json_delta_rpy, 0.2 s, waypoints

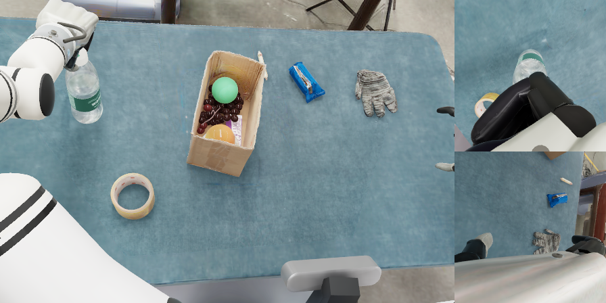R 358 -376 219, 51 41 -76, 78 15 61, 105, tips -7 72 139, -18 162 146, -16 82 75, -38 83 72, -49 78 67. L 502 344 260, 1 1 -100, 93 -37 0, 31, tips 3 89 119, 29 116 146, 25 75 72, 42 70 77, 58 68 66. Camera 9 204 880, 43 -17 -89, -7 -99 15

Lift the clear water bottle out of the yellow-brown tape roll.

{"left": {"position": {"x": 13.9, "y": 5.5, "z": -16.7}, "rotation": {"roll": -0.5, "pitch": 0.5, "yaw": 2.4}, "grip": 0.00, "thumb": {"thumb_x": 0.1, "thumb_y": -0.1, "thumb_z": 0.2}}}
